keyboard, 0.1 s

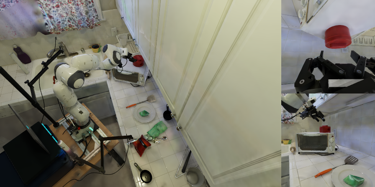R -62 976 1144, 64 65 42, -53 -4 85, 88. Camera 1290, 0 81 59, 100 0 0

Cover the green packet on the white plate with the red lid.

> a2 r2 w2
